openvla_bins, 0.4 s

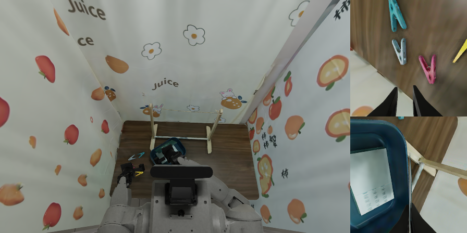R -66 221 1178, -39 -8 92, -38 -89 -25, 2. L -306 332 1200, -13 -11 99, 21 97 13, 18. Camera 1304, -1 -47 -88

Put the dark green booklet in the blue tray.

124 139 133 124 139 120 0 128 128 128 128 128 128 54
